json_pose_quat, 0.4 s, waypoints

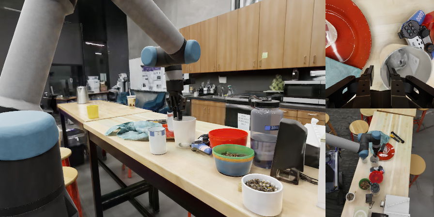R 600 77 125, -2 -7 -100, -37 -92 8, 25. Camera -105 -403 291, 77 61 -15, 62 -79 -5
{"arm": {"position": [0.600, 0.077, 0.125], "rotation": [0.039, 0.981, -0.190, -0.005], "gripper": 0.025}}

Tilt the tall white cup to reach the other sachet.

{"arm": {"position": [0.599, 0.076, 0.118], "gripper": 0.000}}
